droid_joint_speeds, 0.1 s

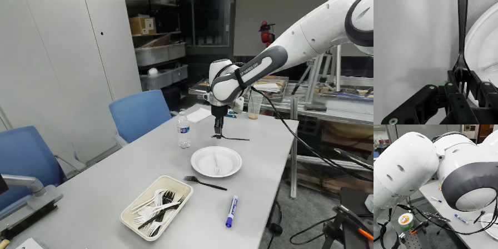R joints -41 53 23 -77 -26 127 -27, 678 -306 89, 1 -5 -100, -28 96 -5, 24. Camera 365 404 535, 52 -73 -44, -83 -55 -7

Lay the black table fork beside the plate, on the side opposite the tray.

[0.05, 0.41, -0.02, 0.66, 0.02, -0.25, 0.02, 1.00]
